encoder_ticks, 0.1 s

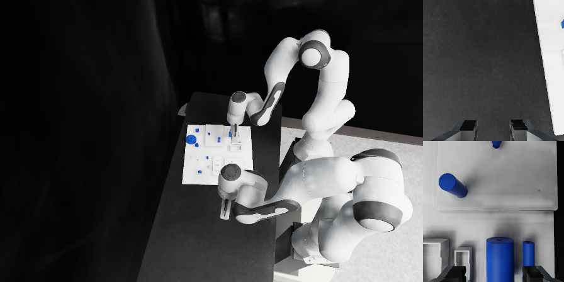R joints -56 23 43 -148 -45 160 64, 429 -274 69, 2 3 -100, 16 -99 -3, 46. L joints -6 -10 -4 -154 -2 143 36, 401 178 200, 0 0 -100, 0 -100 0, 27. Camera 400 562 1298, 10 -52 -85, -98 -18 0
1410,2315,2541,369,1539,3873,2773,46,1976,1931,2001,300,2030,3677,2457,27

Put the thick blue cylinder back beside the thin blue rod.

1173,2155,2856,312,1814,3811,2595,78,1976,1931,2001,300,2030,3677,2457,27
